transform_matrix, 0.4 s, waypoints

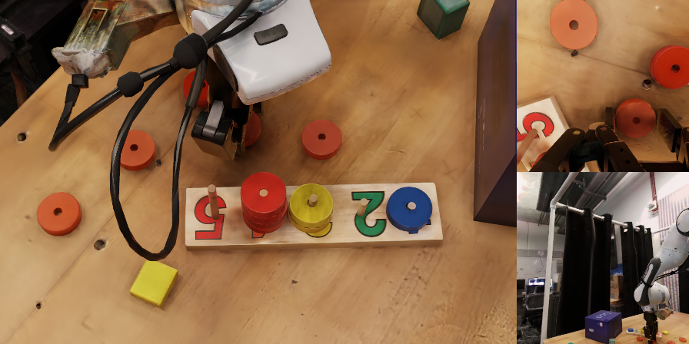R 531 -48 11, 0 0 -100, -37 93 0, 41. Camera 768 -289 581, -30 34 -89, 75 67 0
matrix: -0.928 -0.372 0.001 0.531 -0.372 0.928 0.003 -0.048 -0.002 0.003 -1.000 0.011; gripper: 0.041

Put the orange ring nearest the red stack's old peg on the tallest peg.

matrix: -0.929 -0.370 -0.002 0.529 -0.370 0.929 0.001 -0.047 0.001 0.002 -1.000 0.011; gripper: 0.001
